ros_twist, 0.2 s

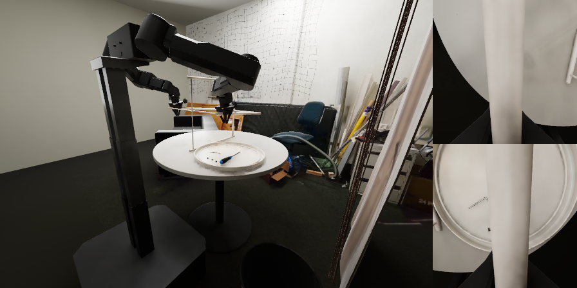R 378 -244 229, 7 -2 -100, -2 -100 2, 17. L 374 227 229, 9 -2 -100, -2 -100 2, 16. Camera -384 -854 409, 71 63 -31, 67 -75 0

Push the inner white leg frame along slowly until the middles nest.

right_twist: {linear: {x: 0.003, y: 0.001, z: 0.029}, angular: {x: -0.03, y: -0.01, z: 0.01}}
right_gripper: {position: 0.017}
left_twist: {linear: {x: 0.000, y: 0.002, z: -0.032}, angular: {x: -0.02, y: 0.01, z: 0.04}}
left_gripper: {position: 0.017}
